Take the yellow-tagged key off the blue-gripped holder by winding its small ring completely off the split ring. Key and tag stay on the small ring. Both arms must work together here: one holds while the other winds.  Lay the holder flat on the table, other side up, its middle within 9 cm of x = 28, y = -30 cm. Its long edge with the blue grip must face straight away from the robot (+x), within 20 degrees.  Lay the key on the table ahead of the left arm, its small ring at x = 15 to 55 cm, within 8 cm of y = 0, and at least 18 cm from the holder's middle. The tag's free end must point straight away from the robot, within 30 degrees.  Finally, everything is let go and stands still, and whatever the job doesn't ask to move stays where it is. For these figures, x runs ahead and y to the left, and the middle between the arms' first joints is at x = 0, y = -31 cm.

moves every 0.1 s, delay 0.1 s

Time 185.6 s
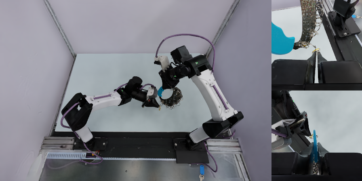C558 R531664356450583523561515578008 L530695343593528476475498403002

R505503493496501498494 L499500503
R505503493496501498494 L499500503
R505503493496501498494 L498500503
R505503493496501498494 L498500503
R505503493496501498494 L498500503
R505503493496501498494 L498500502
R505504493496501498494 L499500502
R505504493496501498494 L499500502
R505503493496501498494 L499500502
R505503492496501498494 L499500502
R505504493496501498494 L499500502
R505503493496501498494 L498500502
R505503493496501498494 L499500502
R505504492496501498494 L499500502
R505504492496501498494 L499500502
R505504493496501498494 L499500502
R505504493496501498493 L499500502
R507502491498500501494 L498499502
R509501489500499504494 L497499502499502500498
R510501488501499506494 L496498502
R512499486503498508494 L496497502
R512498486503497509494 L497496502
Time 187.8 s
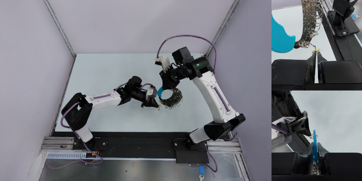C558 R532664355447581525560516578008 L529695343593528475474497403002

R512499488504496509494 L496496502
R511499489504495509494 L496495502500501499498
R510499489505495509493 L495495503
R509499490505495510493 L495494503
R508499490505495510493 L494495502500501499498
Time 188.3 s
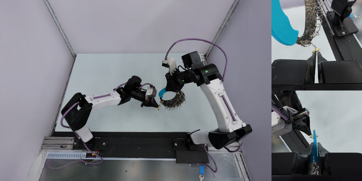C558 R535663353438573528557517580008 L528694342593527473473498404002

R507499491505495510493 L494495502
R506500491505494510493 L494495502500502499498
R506501491506494510493 L493495503
R506501492506494511493 L493495502
R506501492506495511493 L493495503499501499498
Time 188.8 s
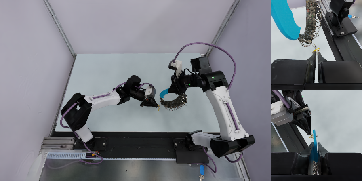C558 R538663350429564531552518583008 L528694342592526472471498404002

R505499493506495511493 L493494503
R504500494507494511493 L493494503
R503499495507494512493 L493494503500501499498
R503500495507494512493 L493495503
R503499495507494513493 L493494502
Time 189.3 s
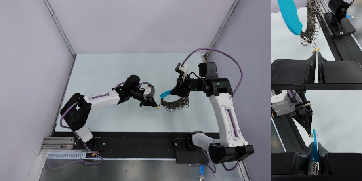C558 R541663348422554532548518586008 L527693342592525470470497405002

R502499496508494513493 L493493502500501498498
R502498496509494513493 L493493503
R501498497509494513493 L493492503
R501497498510494513493 L494491503
R500496499508494511493 L495491503
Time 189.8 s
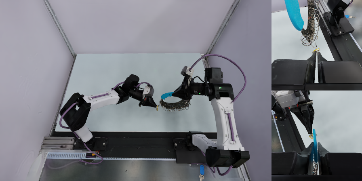C558 R543665347416543533544518588008 L525693342592525470470496405002

R498496500506495509493 L496491502
R497494500505496507493 L497491502
R496495500503496506493 L497493502
R496495500502497506493 L498496501
R496495500502497506493 L499496500
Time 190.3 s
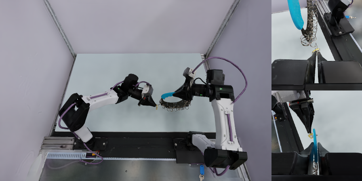C558 R544665347414538533541515590008 L525692343592524470470497405002

R496495500501498506493 L499496500
R496495500501497506493 L499497500
R496495500501498506493 L499496500
R496495500502498506493 L499496500
R496495500501498506493 L499496500
R496495500501498506493 L499496500
R496495500501498506493 L499496501
R496495500501498507493 L499497501
R496495500501498507493 L499496501
R496495500501497506493 L499496501500501498498
R496495500501498506493 L499495501500501497498
R496494500502498506493 L499494502499501496498
R496494500501498506493 L500494502499501495498
R496494500501498506493 L500493502498501495498
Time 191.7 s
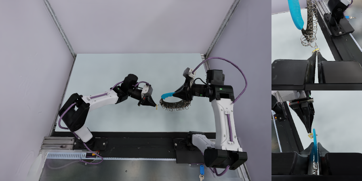C558 R544665346414538533541514590008 L524692343593523470469498405002

R496495501501498506493 L500493502498501495498
R496495501501498506493 L500492503498500495498
R497495501501498506493 L501492503498500495498
R497495501501498506493 L501492503498500495498
R497495501501498506493 L501491504498501494498
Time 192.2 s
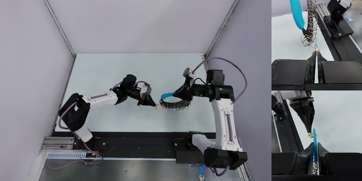C558 R544665346414538533541514590008 L524691343593519470470497405002

R497495501501498506493 L501490504499501494498
R497495501501498506493 L502490505499501493498
R497495501501498506493 L503490505500501493498
R497496501501498506493 L503490506500501493498
R497496501501498506493 L503490506500501493498
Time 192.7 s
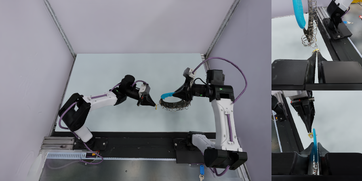C558 R544665346413537532540515590008 L524691343594515470470495405002

R498496501501498505493 L503490506501501493498
R498497501501498505493 L504491506501501492498
R497498500500498504493 L504492506501501493498
R497499499500499503493 L504493505501501493498
R497499499 L505493505501501494498
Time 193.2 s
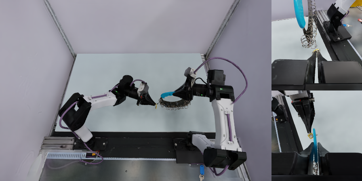C558 R544664347412534533539514591008 L523689344595511470470494405002

R498499498 L505493505502501495498
R498498498 L506492505503502495498
R498498497 L505492504503502495498
R498498497 L505493504503501496498
R498498497 L505492505503500496498
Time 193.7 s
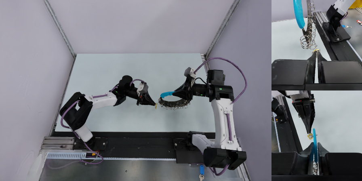C558 R544664347412534533539514591008 L523690344595509468469494405002

R498498497 L504492505503499497498
R498499497 L504493505503499498498
R498500497 L503494505503499498498
R498500497497499501493 L503494504503499499498
R498501497497499501493 L502496504502498499498
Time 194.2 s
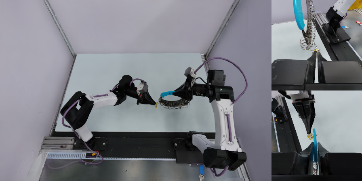C558 R544663348412533534539513591008 L524688344594507468468495405002

R498500497497499501493 L502498504
R498500497497499501493 L501500503
R498500496497499501493 L501500503
R498500496 L501500503
R498499496 L501500503
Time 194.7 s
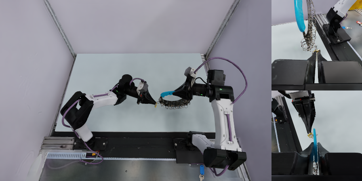C558 R544664348412533534540513591008 L524688345594507468468496405002

R498499496 L501500503
R498498497 L501500503
R498498497 L501500503
R499498498 L500500502
R499498498
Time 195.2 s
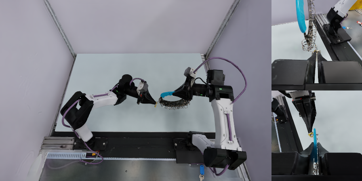C558 R544664347412534533540515591007 L524688345595507468468496405002

R499498498
R499498498
R499498498
R499498498
R499499498
R499499498
R499499498
R499499498 L500500500500500500514
R499499498 L500500500500500500511
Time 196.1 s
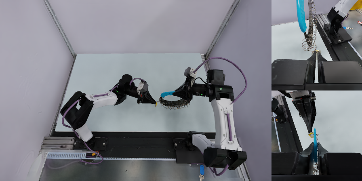C558 R544664347412534533540514591007 L524688345595507469469496405002

L500500500500500500510
R498498498
R498497497499499503495
R498497497499499503495
R498498497499499503495 L496500502
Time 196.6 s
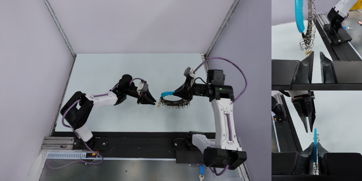C558 R544664348413536534540513591007 L524688345595507469469496405013

R498498497499499503495 L491500503
R496496497499498503495 L490498502
R495495497499498502495 L491498500500499501500
R491491497499497501495 L488498500500497502500
R488487497499496501495 L486499500499495504500
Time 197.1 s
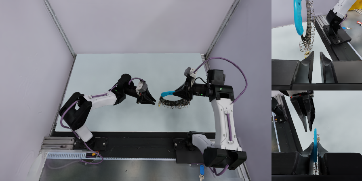C558 R544664348412535533540513591007 L523685345594506468468499405013

R484483497499495500495 L482499499498493505500
R482482498498495500495 L480498501497492506500
R480480499498495499495 L478498501496490507500
R480480501498495498495 L477499501496489508500
R479479503498496496495 L475500501495488509500
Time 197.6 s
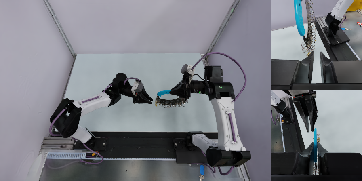C558 R538657345409533526532514594007 L518679342596506471471502404013

R479479505499496496495 L474500500495488510500
R480480505498497496495 L474501501495488510500
R481481504498498496495 L474503501494488511500
R482483504498498495495 L476504502494488510500
R482485502497498495495 L477503503494488510500
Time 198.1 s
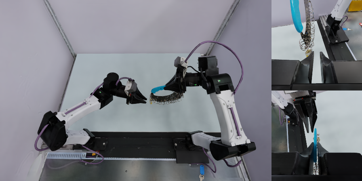C558 R529647345407534517522513597007 L510671340598510481481503402013

R485489502497499495495 L480502504495489509500
R487492502496500495495 L483501505496490508500
R491496502497501496495 L487500506497492506500
R494498503497502496495 L490500508497493505500
R497503504498503496495 L494502508497495504500
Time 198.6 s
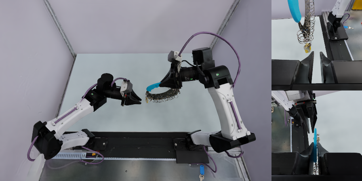C558 R523639344407536510516513598007 L503669337598516490490500401013

R499504504498503496495 L496503509498496504500
R499505504499503497495 L498502509498496503500
R499505504499503497495 L498502509499496502500
R499504504500502497495 L499501509499497502500
R499504504500502498495 L499501509499497502500
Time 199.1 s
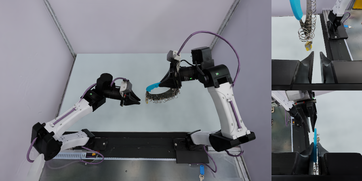C558 R522639344408537510517515597007 L502669338598518491491498400013

R500502504 L499501508499497502500
R500501503 L500503505
R500500502 L501505503
L501505502
L501503501
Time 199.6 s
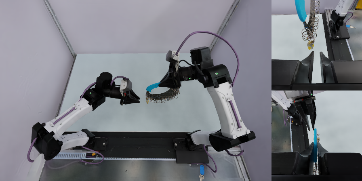C558 R522640345409539512519515597007 L501669340598520494494498400013

hold
hold
hold
hold
hold
hold
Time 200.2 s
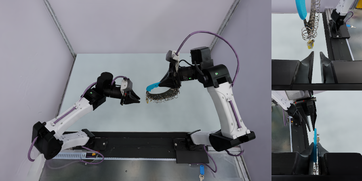C558 R522640345409539512519514597007 L501670340598520494495497400013

hold
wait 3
L502499500503496500500
L505499500507491500500
L507499501510486501500
L508500500511483501500
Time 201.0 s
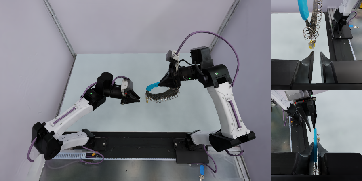C558 R522640345409539512519514597007 L502669340598521499499501400013

L507504504510481502500
L506508509509479503500
L506509511509478503500
L505509511510477503500
L504507511511477502500
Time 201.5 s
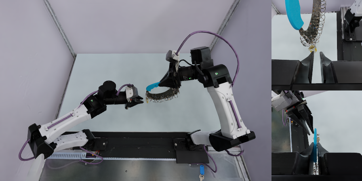C558 R522640345409539512519514597007 L506668339596522518515514402013

L503504512512476502500
L500502513509481501500
L497501513506486500500
L495503512503490499500
L496504509502494499500
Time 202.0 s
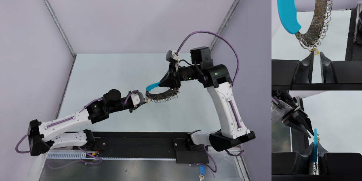C558 R522640345408538512519514597007 L508669339591522536530525408013

L497505505501496500500
L498504503
L498503502
L499502501
hold
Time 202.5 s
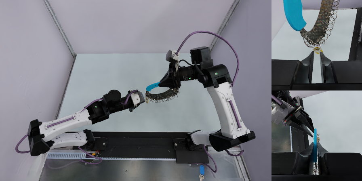C558 R522640345408538512519514597007 L507670341589522540534526410013

hold
L500498499
L500498499
hold
hold
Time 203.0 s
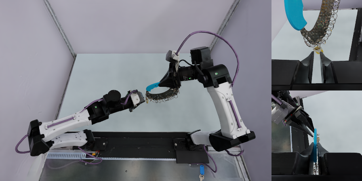C558 R522640345408538512519514597007 L507670341589521541535526410013

hold
L502501499501500500500
L504502499503500501500
L505502499504500502500
L506504501505499503500
L507506501505499503500
L507507502505499503500
L507508502504498503500
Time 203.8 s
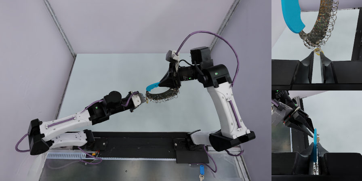C558 R522640345408538512519514597007 L508669341589520542535531412013

L507508502504498504500
L506507502503498503500
L504507503502499503500
L502505503
L502504502
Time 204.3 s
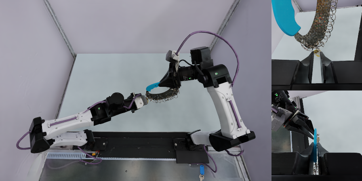C558 R522640345408538512519514597007 L510670341588520543534536413013

L502504501
L502505501
L502504502
L501503501
hold
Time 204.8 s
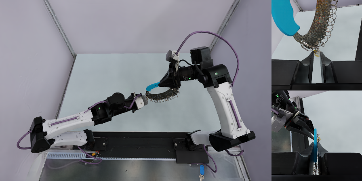C558 R522640345408538512519514597007 L510671342588521544534536413013

hold
hold
hold
L500500500500500499487
L500500500500500499487
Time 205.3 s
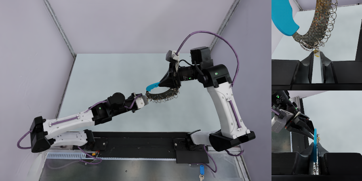C558 R522640345408538512519514597007 L510671342587521544534536413010

L500500500500500500492
hold
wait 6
L499498499498503499497
L497498497496506498497
L496497496494509497497
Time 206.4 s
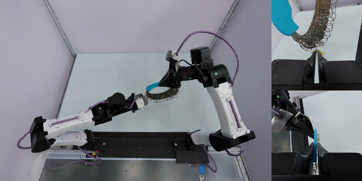C558 R522640345408538512518514597007 L510671342587521544534537414003

L496496494493511496497
L495496493492512495497
L494495492491512495497
L494495492490513494497
L493495492490513494497
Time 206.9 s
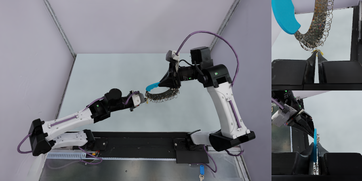C558 R522640345408538511518514597007 L509671341593520532525530408003

R501502502 L493495492490513494497
R501502502 L493495492491512495497
R502502502 L493494492491512495497
R503503503501502500495 L494493493491511495497
R504504503 L494493495491511494497
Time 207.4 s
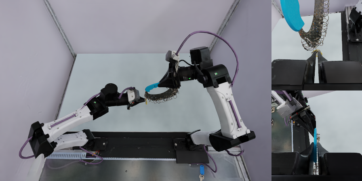C558 R521639344408537509516515598007 L507670340597518518514520403003

R505504503501502501495 L495493495491511494497
R506502502501502502495 L497491495491512494498
R507501503501503502495 L497490495492512494498
R506500502502502502495 L497489495492512493498
R506499502502502503495 L497487496493512493498
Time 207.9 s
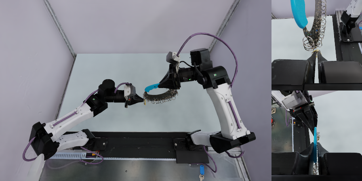C558 R522641344407535509516516597007 L506670340599516506505510401003

R505499502503502503495 L496486496493512493498
R506500502502502503495 L496486496493513493498
R505499502502502503495 L496485497493513493498
R505499502502502503495 L496484497493513493498
R504499502502502502495 L496485496495510494498
